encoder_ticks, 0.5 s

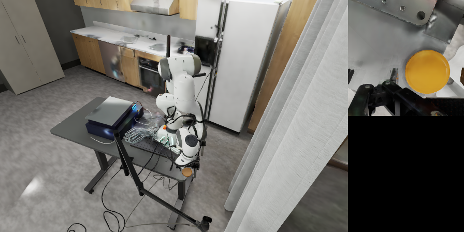R joints -75 9 20 -167 -3 166 16, 225 173 9, -15 -8 -99, -37 93 -2, 87. Camera 932 363 1027, -73 -29 -61, -37 93 0
1198,2146,2272,149,2018,3933,2227,87

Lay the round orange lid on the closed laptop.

1225,2180,2229,150,1970,3971,2261,87
